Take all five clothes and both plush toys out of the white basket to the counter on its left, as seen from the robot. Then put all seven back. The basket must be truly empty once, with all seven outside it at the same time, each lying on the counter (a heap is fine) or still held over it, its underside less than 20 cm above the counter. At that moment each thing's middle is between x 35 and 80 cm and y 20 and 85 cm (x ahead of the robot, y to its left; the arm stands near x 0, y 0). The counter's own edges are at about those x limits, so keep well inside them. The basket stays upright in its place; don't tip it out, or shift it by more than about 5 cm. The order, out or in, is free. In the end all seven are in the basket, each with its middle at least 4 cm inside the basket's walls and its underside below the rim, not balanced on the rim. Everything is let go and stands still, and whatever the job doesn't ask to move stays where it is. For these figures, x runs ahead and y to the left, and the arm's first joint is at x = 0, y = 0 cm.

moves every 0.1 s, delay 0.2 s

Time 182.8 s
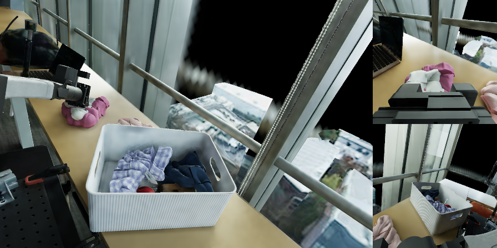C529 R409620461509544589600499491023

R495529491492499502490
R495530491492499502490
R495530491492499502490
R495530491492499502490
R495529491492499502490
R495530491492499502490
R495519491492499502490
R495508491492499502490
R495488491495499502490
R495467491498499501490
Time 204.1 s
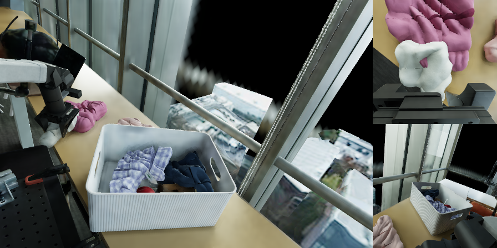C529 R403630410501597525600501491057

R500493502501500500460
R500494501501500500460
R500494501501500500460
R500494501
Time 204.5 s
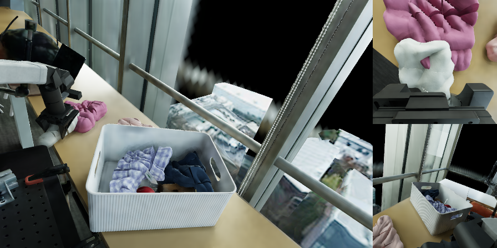C529 R403631410501597524600501491052

R500494501
R500494501
R500494501
R500495501
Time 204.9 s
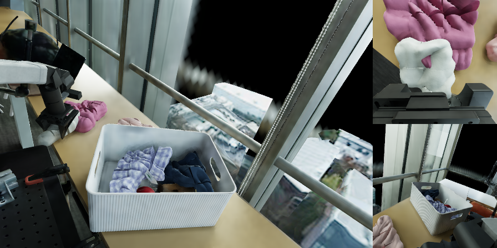C529 R403631410501597524600501491052

R500496501
R500497500
R500498500
hold
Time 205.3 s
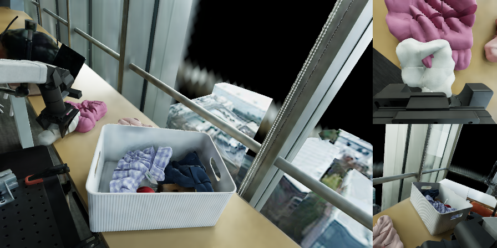C529 R403630410501597525600501491051

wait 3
R500488500
R500478500501500500490
R500460500505500500490
R499449498507500499490
R499434496511500499490
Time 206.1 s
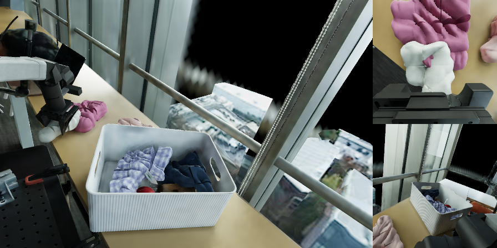C529 R403625412502596527600501491051

R500423498515500498490
R500414499519500498490
R500413498520500498490
R500424498519500498490
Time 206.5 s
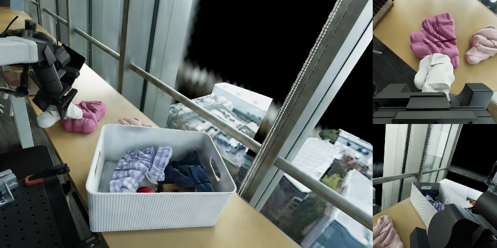C529 R404603412503591542600501491051

R500435499518500498490
R500453502514500498490
R501466504512500498490
R501481507508500499490
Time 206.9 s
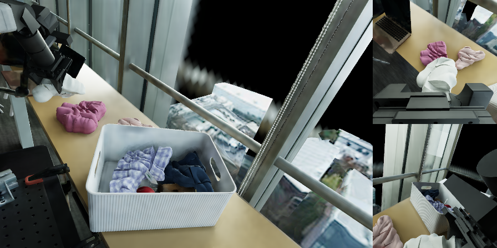C529 R403581411504583556600501491051

R501490508506500499490
R501494508505500499490
R501494508505500499490
R501494508505500500490
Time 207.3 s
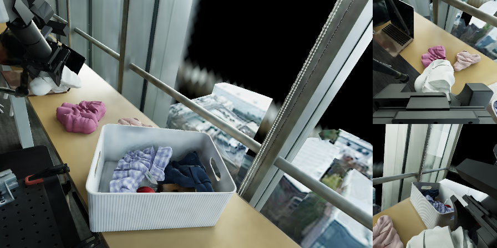C529 R403576410505580560600501491051

R501494508505500500490
R500495507504500500490
R501496505
R501498502
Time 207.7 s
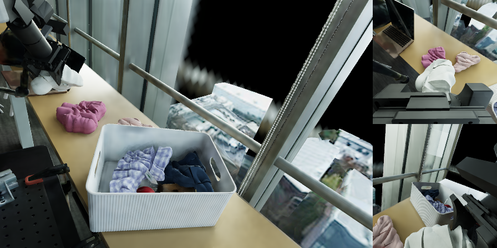C529 R403576411505579562600501491051

hold
hold
hold
hold
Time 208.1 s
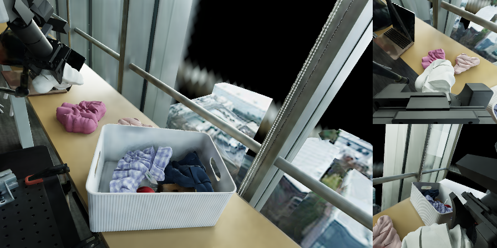C529 R404575413505577563600501491051

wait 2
R505493496501501500490
R510485493503503500490
R523469486507508499490
R535458479509512499490
R552457470508518500490
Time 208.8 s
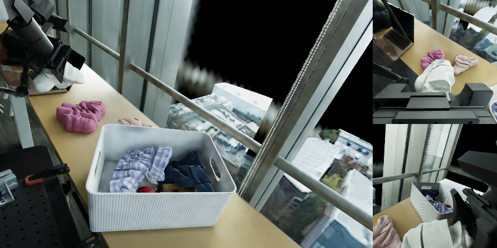C529 R406571411507575565599501489051

R565463464506523500490
R574481458501526501490
R577495454497528502490
R576504451495528503490
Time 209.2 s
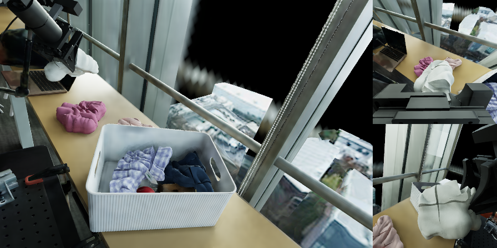C529 R426556402521567571595504468051

R574509450494528504490
R572510449495527504490
R572509449497527503490
R572507451500527501490
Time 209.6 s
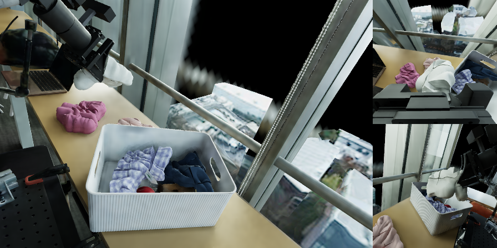C529 R450555389538568563582506444051

R573507453501527500490
R575507457503527498490
R578507460505526496490
R574518466504524498490
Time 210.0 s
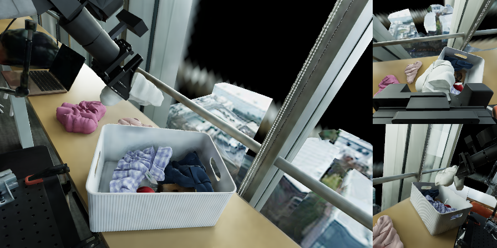C529 R477555369557567548559508420051

R570531472501522500490
R553560481495517509490
R538582487490514516490
R524593494488510520490
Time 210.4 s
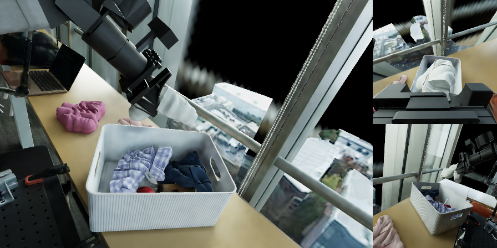C529 R498557356569564535538511408051

R514596495486508521490
R507593496486505520490
R504589496487504519490
R502583496488502517490
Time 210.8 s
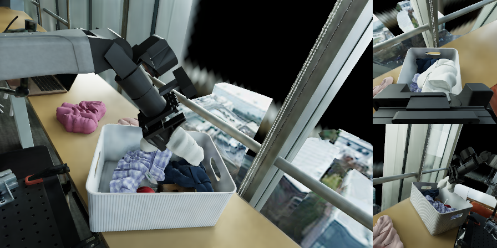C529 R504580355560577524529507404051

R501582496488502516490
R500571496490501512490
R499561496492501509490
R499546496494501506524
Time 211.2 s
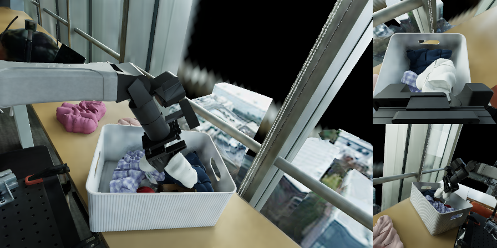C529 R506597355551584518527504404051

R502533498496501504524
R504525499497501503523
R503525499496501503500
R501525498496501504500
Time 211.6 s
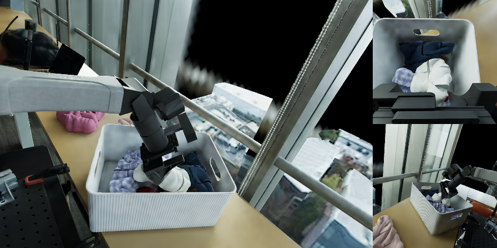C529 R505603355549586516527503404075

R501525499496501504500
R500523499496501504500
R500518499497500503500
R500507499
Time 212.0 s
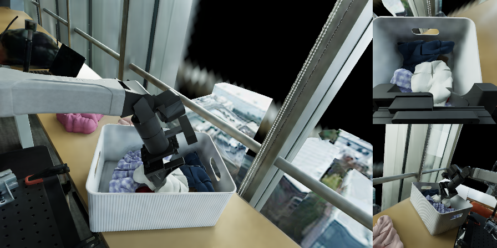C529 R505607355547587514526501403075

R500497500
R500495500
R500495500
R500495500
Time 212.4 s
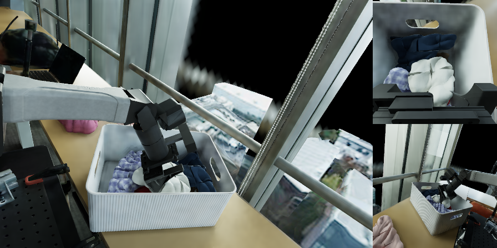C529 R505610354545588512526500403075

R500495500
R500496500
R500496500
R500496500
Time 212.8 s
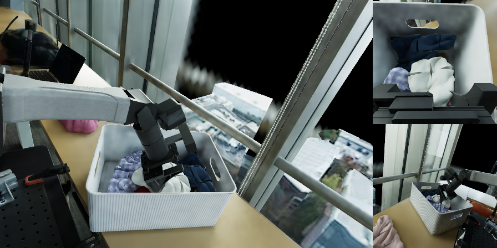C529 R505610354545588512526500403075

R500496500
R500496500
R500496500
R500496500
R500496501
R500496500
R500497500
R500497500
R499498500
R499498500
